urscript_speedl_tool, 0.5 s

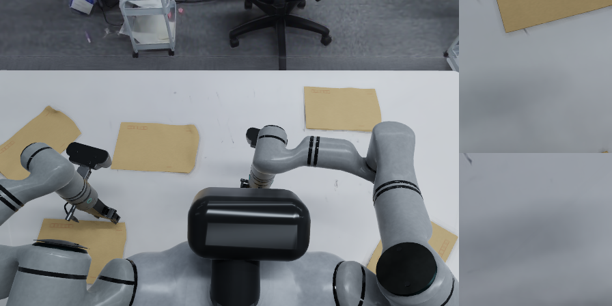R 69 930 322, -3 100 2, 97 4 -25, 47. L -322 898 263, 3 100 -1, 95 -3 -30, 46. Camera 944, 0 89 45, 100 0 0

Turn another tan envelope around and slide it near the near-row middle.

speedl(in_tool([-0.021, -0.008, 0.000, 0.00, 0.03, 0.71]), a=5) # right
rq_move(72) # right
speedl(in_tool([0.000, 0.000, 0.000, 0.00, 0.00, 0.00]), a=5) # left
rq_move(74) # left
